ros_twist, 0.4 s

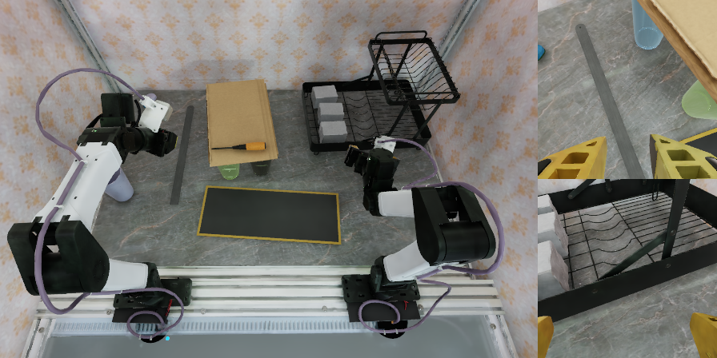R 384 -330 95, 88 -23 -41, -29 -95 -9, 96. L 377 268 203, 62 -25 -74, -40 -92 -2, 31. Camera -131 -2 854, 49 -1 -87, -2 -100 0

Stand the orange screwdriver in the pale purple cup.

right_twist: {linear: {x: 0.000, y: 0.000, z: 0.000}, angular: {x: 0.00, y: 0.00, z: 0.00}}
right_gripper: {position: 0.096}
left_twist: {linear: {x: -0.006, y: -0.064, z: 0.029}, angular: {x: 0.01, y: 0.04, z: -0.69}}
left_gripper: {position: 0.029}
